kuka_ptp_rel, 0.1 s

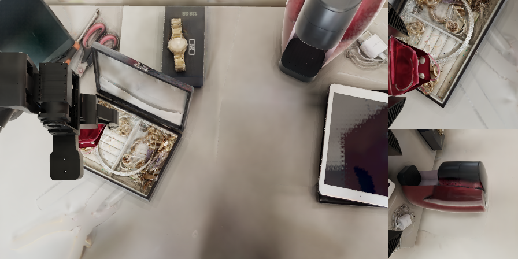R joints 24 -9 -47 -161 -27 62 38, 368 -331 218, 93 27 -27, 28 -96 1, 94. L joints -66 51 -64 -87 -25 -60 -85, 447 251 58, 10 0 -100, 3 100 1, 83. Camera 173 55 954, 27 -2 -96, -6 -100 0

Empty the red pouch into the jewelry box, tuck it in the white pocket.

L: PTP_REL {A1 0.65, A2 -0.09, A3 0.79, A4 -1.55, A5 -2.39, A6 1.04, A7 1.09}
L: GRIP(75.6)
